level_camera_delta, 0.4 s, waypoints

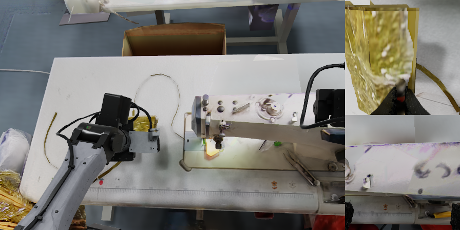R 284 550 260, 3 89 45, 100 1 -7, 94. L -195 757 283, -2 94 33, -1 33 -94, 9. Camera 864, -8 90 43, 100 9 0

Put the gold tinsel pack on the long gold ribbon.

R500500500 L491530555505504498491
